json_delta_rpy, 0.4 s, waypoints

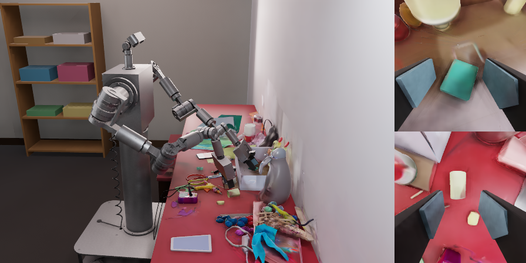R 513 -187 86, 28 15 -95, 42 -91 -2, 46. L 655 150 27, 63 -15 -76, -21 -98 2, 63. Camera 512 -1715 906, -9 93 -34, 100 10 0

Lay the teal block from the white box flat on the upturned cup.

{"right": {"position": {"x": -1.2, "y": 2.1, "z": -1.6}, "rotation": {"roll": 0.0, "pitch": -0.3, "yaw": -0.2}}, "left": {"position": {"x": -0.5, "y": 2.3, "z": -2.9}, "rotation": {"roll": 0.6, "pitch": 0.5, "yaw": 0.2}}}
